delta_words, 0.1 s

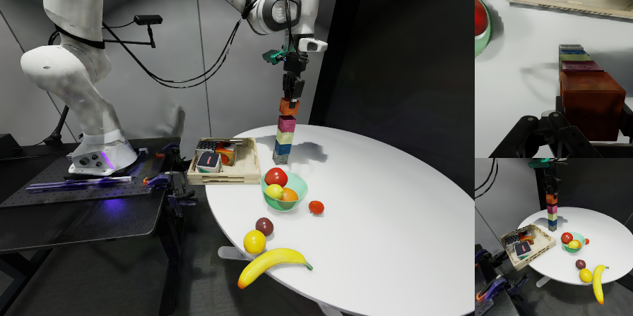R 198 207 683, 2 100 0, -11 0 99, 54. Camera 478, 0 56 83, 100 0 0

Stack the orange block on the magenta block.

R right 4 down 5 away 1 tipaway 0 close 40
